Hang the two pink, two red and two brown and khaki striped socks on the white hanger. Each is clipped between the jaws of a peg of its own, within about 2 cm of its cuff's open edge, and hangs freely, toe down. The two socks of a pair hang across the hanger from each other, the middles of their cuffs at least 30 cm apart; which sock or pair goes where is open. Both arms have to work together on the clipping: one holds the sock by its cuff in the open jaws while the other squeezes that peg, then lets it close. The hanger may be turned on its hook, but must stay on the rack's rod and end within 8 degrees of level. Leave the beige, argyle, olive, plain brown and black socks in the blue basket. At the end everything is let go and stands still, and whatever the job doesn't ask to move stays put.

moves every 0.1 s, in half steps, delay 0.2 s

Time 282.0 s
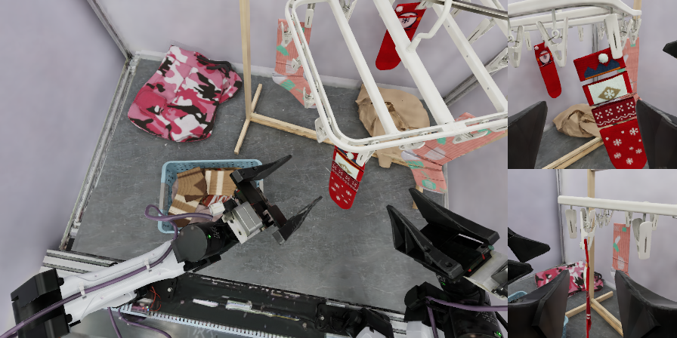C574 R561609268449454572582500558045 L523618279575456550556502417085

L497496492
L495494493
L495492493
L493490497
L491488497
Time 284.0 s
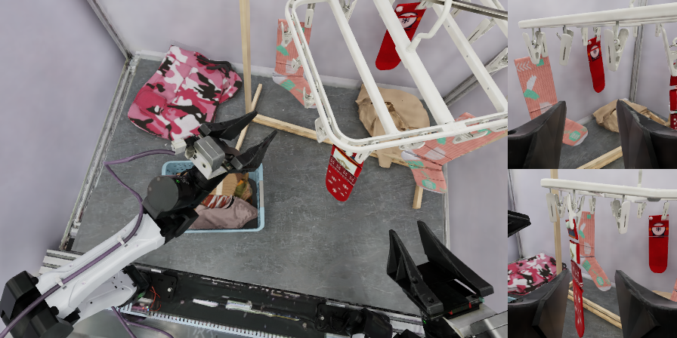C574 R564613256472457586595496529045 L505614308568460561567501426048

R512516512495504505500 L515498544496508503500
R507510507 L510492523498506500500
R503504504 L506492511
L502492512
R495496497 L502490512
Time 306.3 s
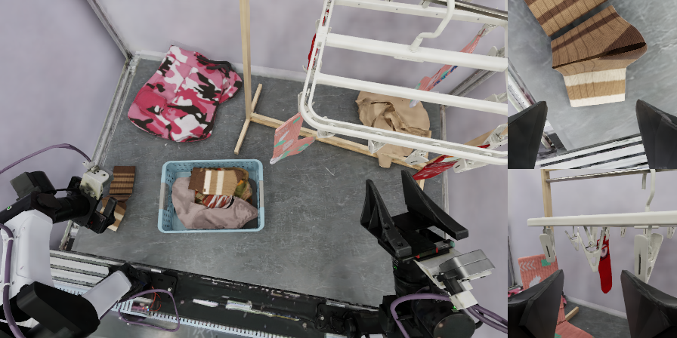C574 R555606276477447582596499526057 L390700276516594530589499454085

L492484688533402501500
L485478671535412503500
L481472649535424504500
L480468604531446503500
L480466574527464504500
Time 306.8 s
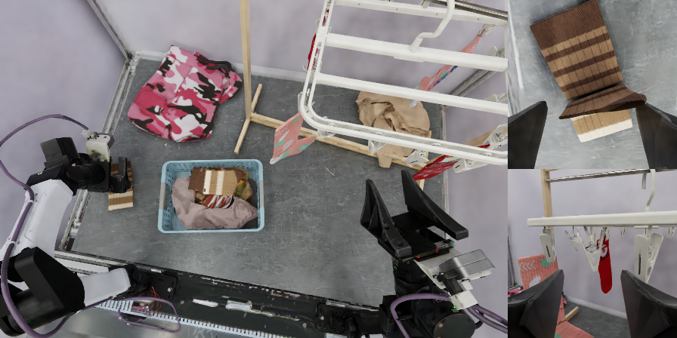C574 R555606276477447582596499526057 L394703299503593538600499494085

L483466555523478502500
L488468549519486503500
L489468544519490503500
L489468544517494505500
L492472538517496503500
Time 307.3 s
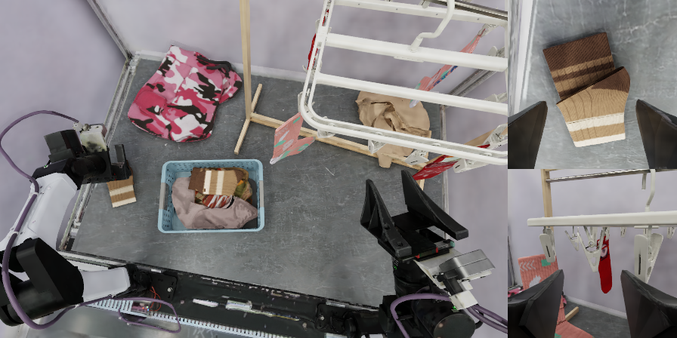C574 R555606276477447582596499526057 L393703305496591542599499512085

L496482527511498502500
L500492512
L501498504
hold
hold
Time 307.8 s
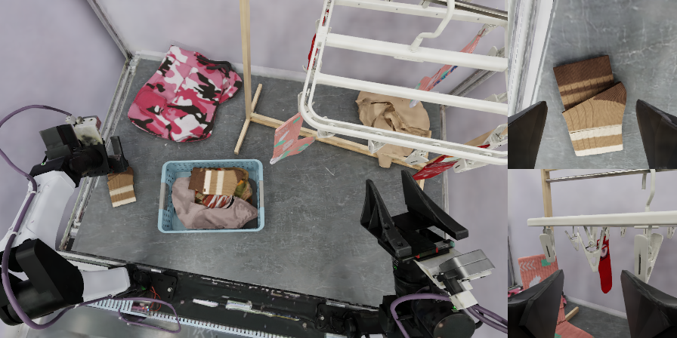C574 R555606276477447582596499526057 L391699310493587549599500515085

hold
R491492520500500500494 L491522508485486496500
R482482541500500500494 L482544515473472494500
R477472558500500500495 L479558518462464492500
R477456560 L482566503458460489500
R484444549510504500500 L491556483468470491500
R488440540512506500500 L498546476479480495500
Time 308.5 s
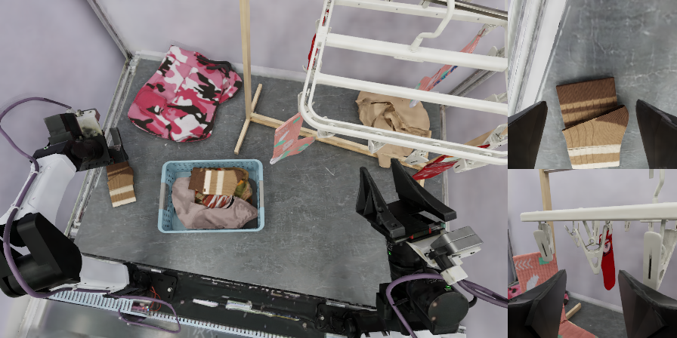C574 R553608284476452584596501528052 L388704316491591540597499525085

R493442519514506500500 L503542471485490496500
R499452504512506500500 L504544473489494498500
R501462494512504500500 L504542473489496498500
R500466490510504500500 L504536473489498498500
R500466490510504500500 L504524475492498499500
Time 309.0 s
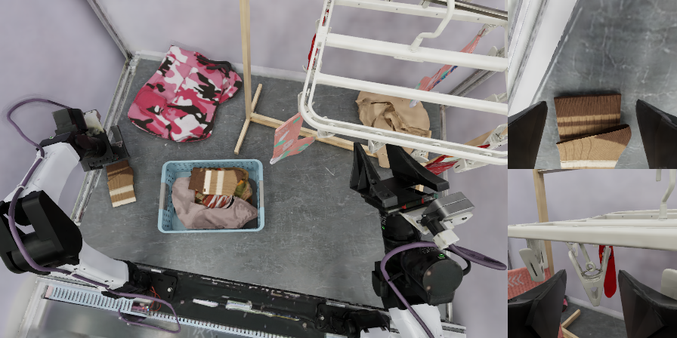C574 R551605292476452585596501528052 L387710317489594532594499534085

R501470492508504501500 L502520477492498499500
R499472492508502501500 L504520477492498499500
R499478494506502501500 L504520475491498497500
R501490496 L504518477491498497500
L503512483494500499500
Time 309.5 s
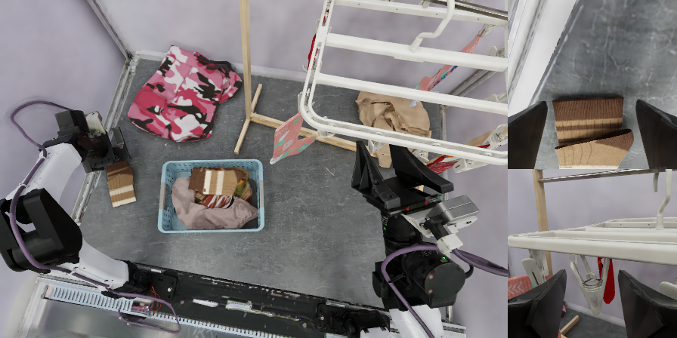C574 R551602291477449583596500526052 L387712316489594531594499535085

L500506490
L501504492
L501504492
L501504492
L501504492
L501504492
L501504494
L501504494
R498504502 L501502494
R498504502 L501502494
R498504502 L501504494
R499500504500500498494 L499496496504498501500
R497496507500500498494 L499490496509496505500
R501496508500500498486 L499488496517492507500
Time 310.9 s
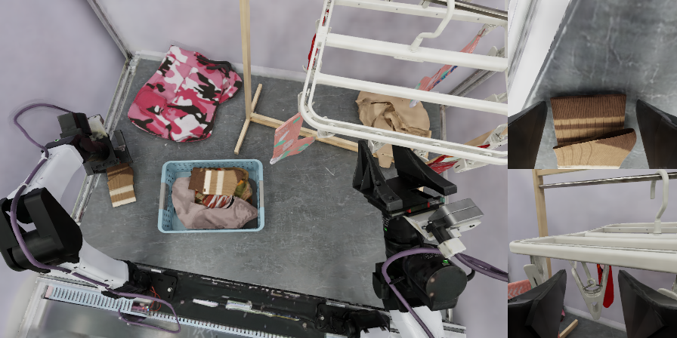C574 R551600291478448582597500526051 L388714315489595529594500535085

R503496508500500498490 L496486501524490510500
R505498507500500498485 L496488503521492507500
R505498507500498500491 L495490509515494504500
R505498507500498500473 L496494513509496503500
R505498505500498500477 L498500511504496501500
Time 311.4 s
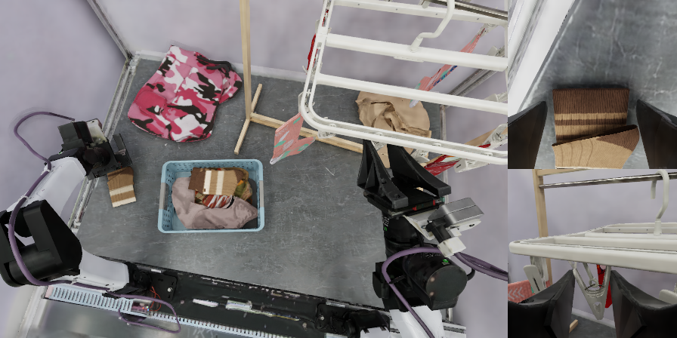C574 R551600291478448582597500526033 L388713313485591538593500538085

R501496504500498500483 L498500511
R500494502500498500486 L498500511
R500494502500498500486 L498500511504498501473
R501494504500498500486 L498500511504498501473
R501496504 L497500509504498501479
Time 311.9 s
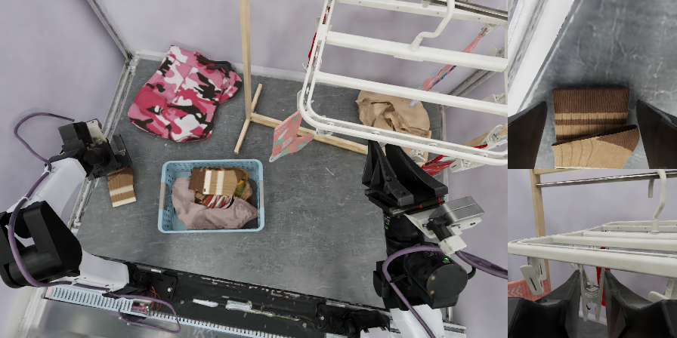C574 R551601292479448583597500525022 L388713313484591538592500538082

R501498504 L499498508504498501486
R503504504 L499498508504498501487
R503504504 L499498508504500501487
R503504504 L499498508
R503504504 L499498508
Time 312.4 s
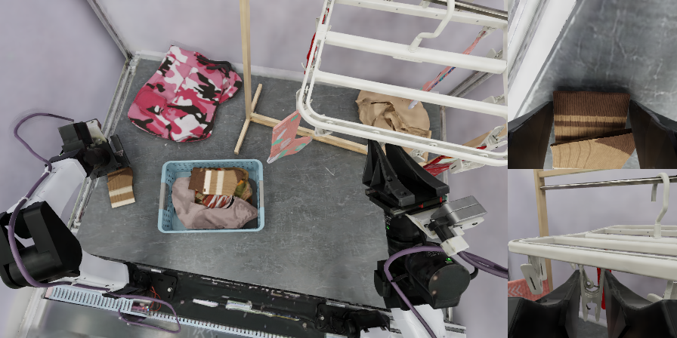C574 R551599291477448582596499527022 L388713313484591539592500539071

R503504504 L499468508
L499438508
L499398508506500501490
L500358512511500502490
L498306527524500508490
